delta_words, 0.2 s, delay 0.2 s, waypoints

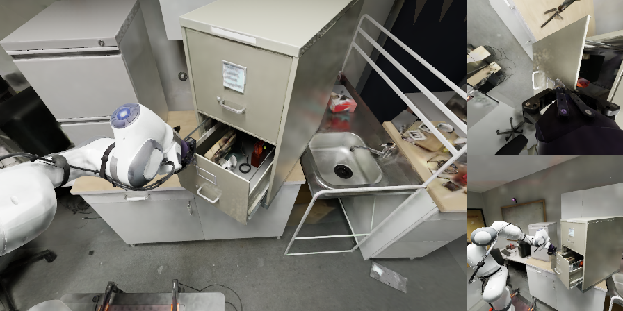R -145 611 509, 24 90 37, 50 -44 75, 0. Camera 1006, 0 75 66, 100 0 0

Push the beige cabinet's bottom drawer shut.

R right 61 up 4 away 87 tipaway 7 ccw 1 tipright 5 close 1
